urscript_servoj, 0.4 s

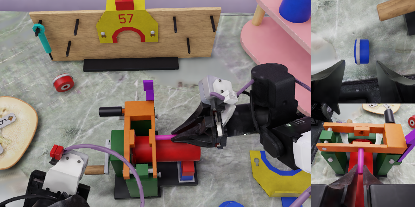R joints 20 85 41 15 -71 -29, 253 -47 164, -6 99 -16, 100 6 3, 9. L joints -68 53 32 -49 -36 -43, 137 186 82, 65 -2 -76, -24 -95 -18, 55. Camera 5 -10 706, 51 1 -86, 1 -100 -1
servoj([0.3487, 1.4834, 0.7123, 0.2567, -1.2362, -0.5132]) # right
rq_move(228) # right
servoj([-1.1810, 0.9275, 0.5529, -0.8544, -0.6360, -0.7513]) # left
rq_move(93) # left

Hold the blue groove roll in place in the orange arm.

rq_move(255) # right
servoj([-1.1155, 0.9672, 0.5034, -0.6987, -0.5955, -0.6627]) # left
rq_move(92) # left
